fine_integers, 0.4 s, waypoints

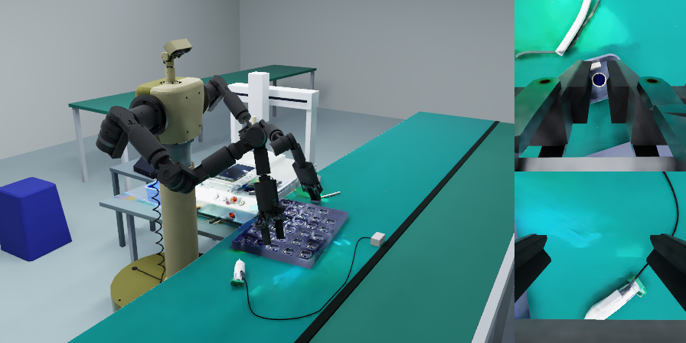R 584 -413 133, 26 -28 -92, -20 -95 23, 76. L 575 229 29, 25 39 -89, 93 -36 10, 13. Camera 984 -1679 859, -32 88 -34, 94 34 0
58398,-41325,13289,28379,-2394,4209,7628,57514,22854,2889,-23613,-16549,-6512,1301

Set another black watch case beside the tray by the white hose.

58411,-41335,13305,28380,-2402,4211,7759,57517,22856,2566,-23650,-16533,-6496,915
